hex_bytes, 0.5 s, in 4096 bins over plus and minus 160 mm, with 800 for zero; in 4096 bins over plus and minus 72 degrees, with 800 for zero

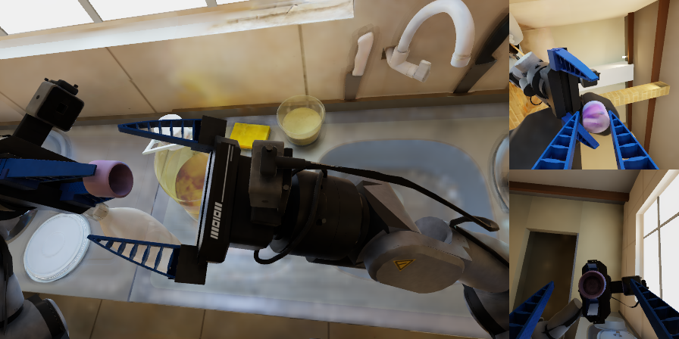R -175 223 126, -86 -51 4, 11 -12 99, 100. L -190 219 127, 98 -16 -13, -17 -98 -10, 37. Camera 706, -19 86 48, 98 21 0

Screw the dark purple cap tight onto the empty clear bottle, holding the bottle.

7FE8006637FF801800018800800800800800800FFF
